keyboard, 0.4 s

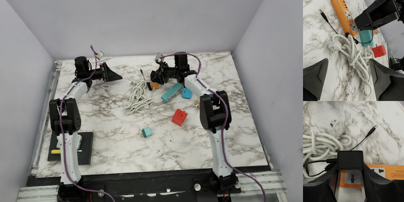R 3 814 568, -88 38 30, 33 2 94, 35. L -191 799 561, 95 11 30, 27 -80 -54, 75. Camera 889, -1 89 45, 100 1 0

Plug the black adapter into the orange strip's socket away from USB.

R> d2 f10 s3 e1 x35
